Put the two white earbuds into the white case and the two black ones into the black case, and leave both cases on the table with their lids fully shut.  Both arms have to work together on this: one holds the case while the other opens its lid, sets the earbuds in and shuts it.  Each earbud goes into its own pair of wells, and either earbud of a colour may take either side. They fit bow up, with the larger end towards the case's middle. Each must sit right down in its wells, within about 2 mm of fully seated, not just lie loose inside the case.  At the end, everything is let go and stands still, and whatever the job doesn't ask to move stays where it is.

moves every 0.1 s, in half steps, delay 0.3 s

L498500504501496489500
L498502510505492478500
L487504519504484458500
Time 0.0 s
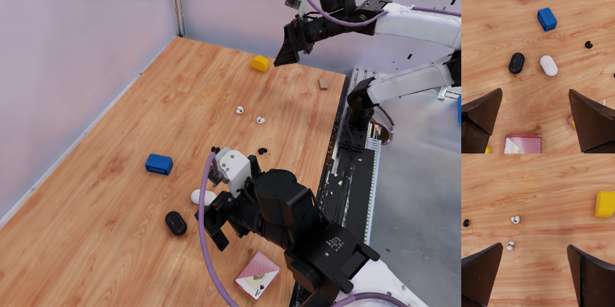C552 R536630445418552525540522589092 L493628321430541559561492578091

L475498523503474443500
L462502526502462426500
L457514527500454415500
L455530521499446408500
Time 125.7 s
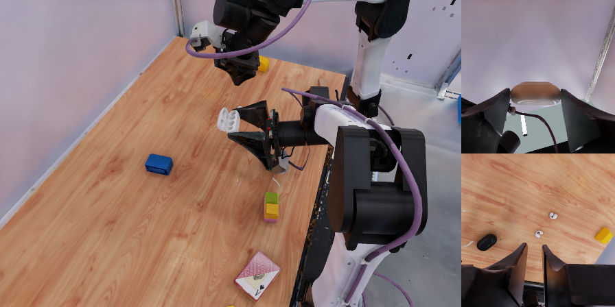C552 R502622404461590522485471594025 L502623366404525513486497401068

R584650537501432416513 L499504496
R584644524494438423507 L499502496
R576626511491452438507
R561608502491464454500
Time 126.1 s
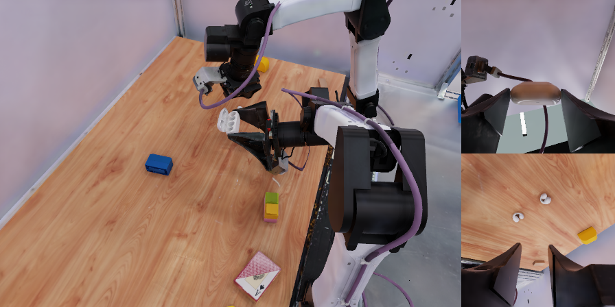C552 R511645414493597523447476582041 L502624365404525513486496401068

R540576496493478472500
R525554495495486484500
R519532495495492491500
R517520496496496493500
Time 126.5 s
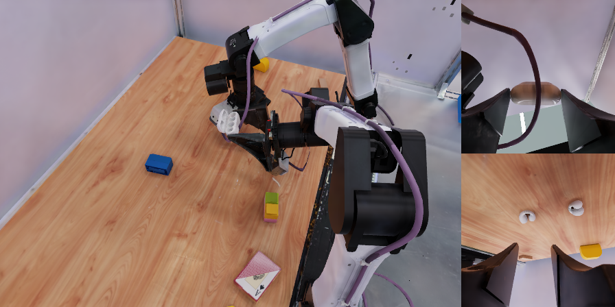C552 R519663415514597521428496569048 L502623365404525513486497401068

R523516497498498491500
R524514498500500490500
R527512498500500490500
R527512498500500490500
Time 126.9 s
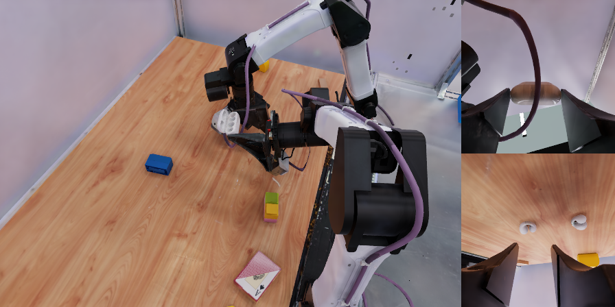C552 R518664415513597520426496568048 L502623365404525513486497401068

R524510498500500490500
R514506499499500493500
R509502498
R507500499
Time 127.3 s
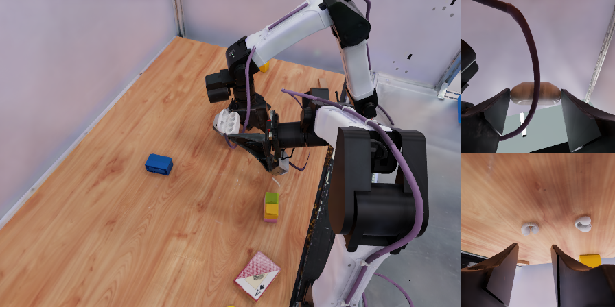C552 R521666415515597520426498568048 L502623365404525513486497401068

R507500499
R507498499
R506498501
R504498502
R503500500
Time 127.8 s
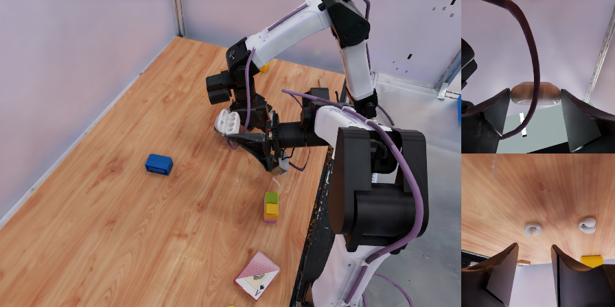C552 R521666415516597519426499568048 L502623365404525513486497401068

hold
hold
hold
R500510500501498502500
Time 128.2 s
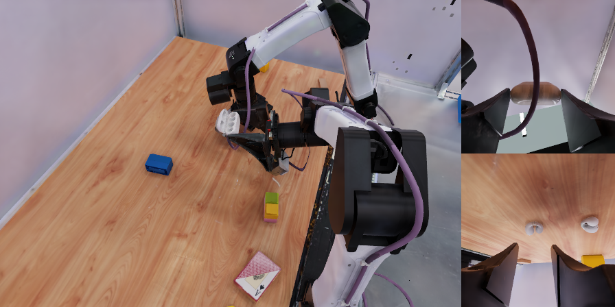C552 R522666415518596520426500568048 L502623365404525513486497401068

R500520500501496502500
R502534499501494502500
R493544498501492504500
R486540499501494507500
R481532495499494508500
R478518495500496510500
R479510496500496510500
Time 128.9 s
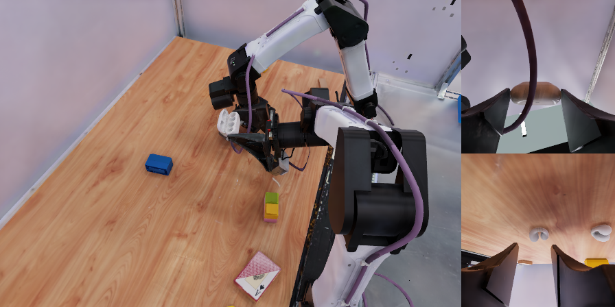C552 R525671416521596520426502567048 L502623365404525513486497401068

R483506498501496507500
R485504497501496507500
R487504497499496506500
R487504497499496506500
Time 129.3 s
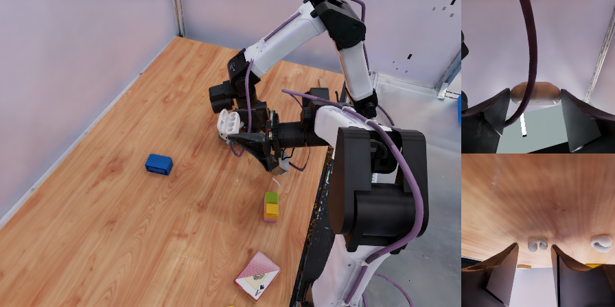C552 R524673415519596520425501567048 L502623365404525513486497401068

R489502499
R492502499
R494500499
hold
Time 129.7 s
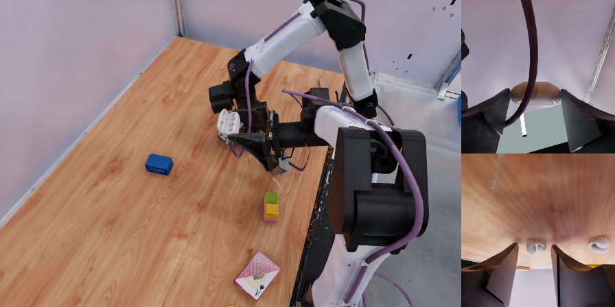C552 R523673415518596520425500566048 L502623365404525513486497401068

hold
hold
hold
hold
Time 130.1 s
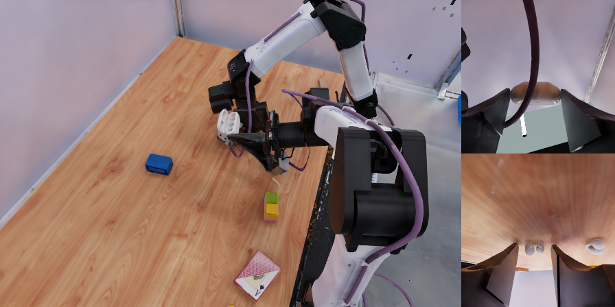C552 R522674415517597520424500565048 L502623365404525513486497401068

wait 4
R500500500500500500485
R500500500500500500485
R500500500500500500489
hold
hold
hold
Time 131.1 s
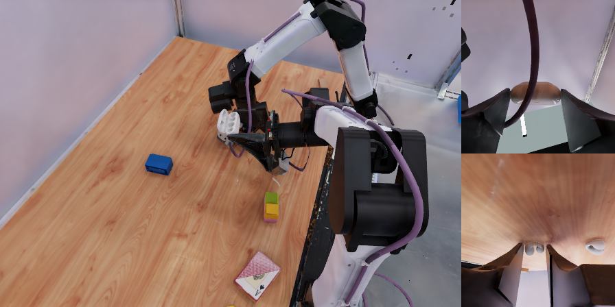C552 R522674415517597520424500565033 L502623365404525513486497401068

R500500500500500500491
R500500500500500500491
R500500500500500500493
hold
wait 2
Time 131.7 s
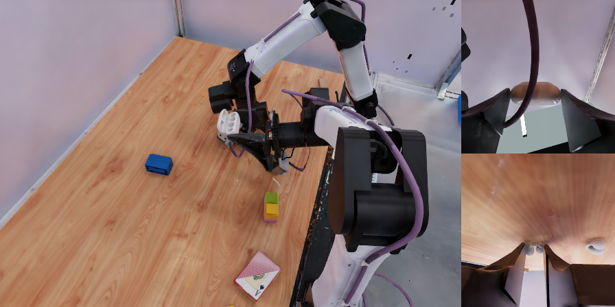C552 R522674415517597520424500565026 L502623365404525513486497401068

R500498500500500500495
R500498500500500500505
R500494500501502502500
R500490500
R498474501505506503500
R496456501508508506500
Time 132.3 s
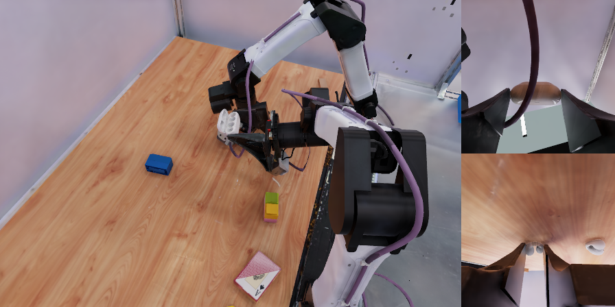C552 R522674415517597520424500565026 L502623365404525513486497401068

R477416506515518524500
R454378509521526545500
R434336510524538571500
R425310507524546589500
R431300497517554600500 L501504504498500501490
R438300491508560605500 L500508510496500501490
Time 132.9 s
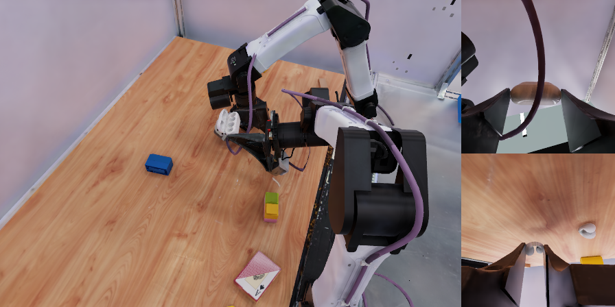C552 R518663415506597525430487570026 L502623365404525513486497401068

R451304475495562608500 L502514524493500501490
R460306463483562609500 L500516538493498501490
R469318437469558608500 L502506563
R476328419457552605500 L502494576
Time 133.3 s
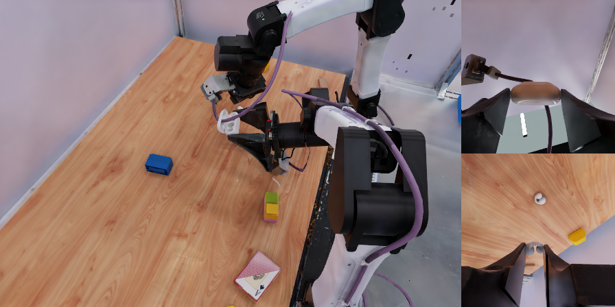C552 R510635412470590532459457580026 L502625365404526513486495401068

R486362400447544593500 L503480570511500501490
R493388390439538581500 L503474557514500501490
R494422391439530565500 L502476534511500501490
R495448396442524555500 L501480523508498501490
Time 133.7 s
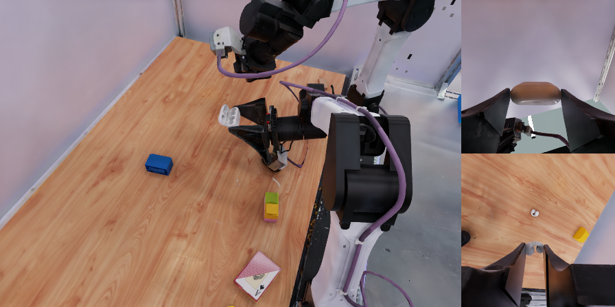C552 R509613400440575528493460591026 L503627376404526512486492401068

R486458429449522552500 L500488513
R476458458455522552500 L501492507
R460464486464522550500 L501492504
R449472498470520548500 L501490504507500502490
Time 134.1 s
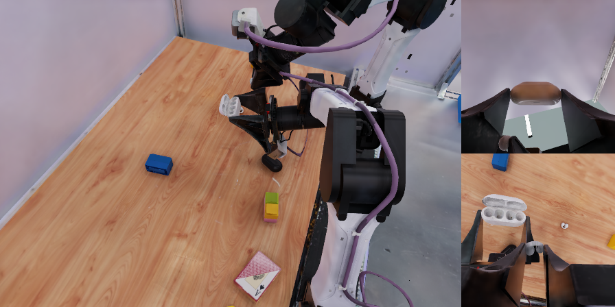C552 R512608382425565514505484599026 L503625379404526512486494401068

R448480503477516542500 L499490506508500501490
R451482504482514535500 L501494504507500502490
R461470506484512531500 L500494503
R468458508486512527500 L500494503
